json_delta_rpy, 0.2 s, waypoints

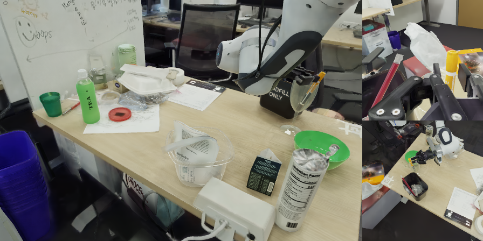R 556 -314 228, -49 -84 -23, -84 53 -13, 30. Camera 255 512 522, 64 -55 -53, -64 -77 2

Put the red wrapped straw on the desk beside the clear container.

{"arm": {"position": {"x": 12.1, "y": 22.5, "z": 15.0}, "rotation": {"roll": 0.2, "pitch": 0.1, "yaw": -0.1}, "grip": 0.34}}
